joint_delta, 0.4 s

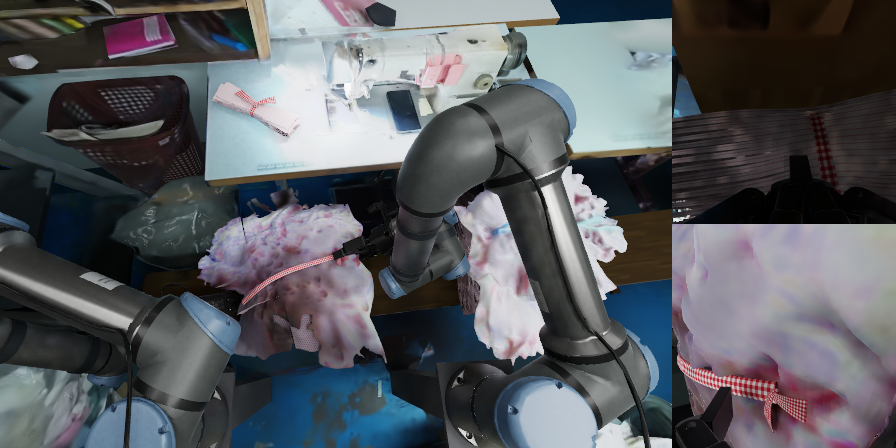R joints -66 -154 -129 29 148 18, 354 -28 -88, -22 83 -51, 13 -49 -86, 88. L joints -24 -174 -118 -200 -59 157, 271 228 -210, 25 -72 -64, 97 23 12, 0. Camera 95 22 792, 38 -4 -92, -4 -100 3

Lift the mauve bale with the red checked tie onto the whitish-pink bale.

R475491508475538470500 L468558452536503456501
